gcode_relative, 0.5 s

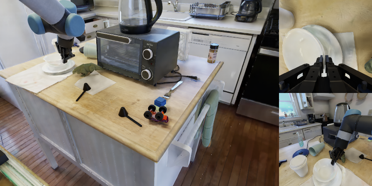R 530 246 67, 3 45 -89, -7 -89 -45, 5. Camera 2 -557 419, 70 45 -55, 53 -85 -2

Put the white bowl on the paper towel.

G91 G1 X0.0 Y0.7 Z14.1 A0.0 B0.0 C0.0 S0.0
